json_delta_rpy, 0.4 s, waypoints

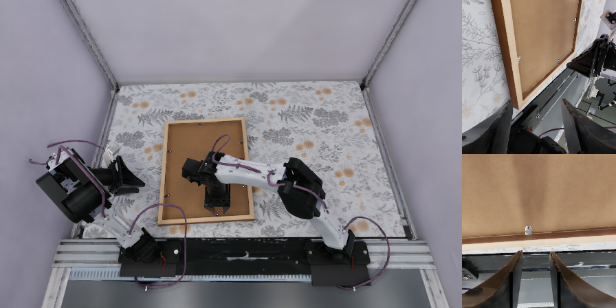R 133 79 54, -2 -4 -100, 0 -100 4, 30. L 199 351 106, 29 -78 -55, 3 -57 82, 54. Camera -158 19 959, 49 2 -87, 1 -100 -2

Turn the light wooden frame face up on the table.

{"right": {"position": {"x": -10.5, "y": -9.0, "z": 13.4}, "rotation": {"roll": 4.9, "pitch": -7.2, "yaw": 45.0}, "grip": 0.35}, "left": {"position": {"x": -1.3, "y": -4.6, "z": -7.3}, "rotation": {"roll": -0.1, "pitch": 0.3, "yaw": 0.0}, "grip": 0.64}}
